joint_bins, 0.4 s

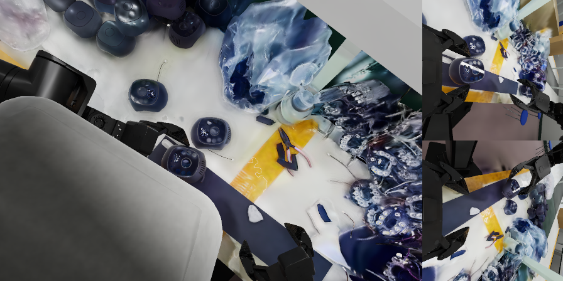R joints 42 -27 -6 -137 18 26 63, 221 -172 69, 24 60 -77, 93 -38 -1, 92. L joints 20 66 -38 -143 25 33 1, 193 69 66, 31 -63 -71, -90 -43 -1, 83. Camera 175 -47 885, 12 13 -98, 72 -69 0

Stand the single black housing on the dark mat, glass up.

128 128 128 128 128 128 128 255 128 107 115 154 102 117 117 165
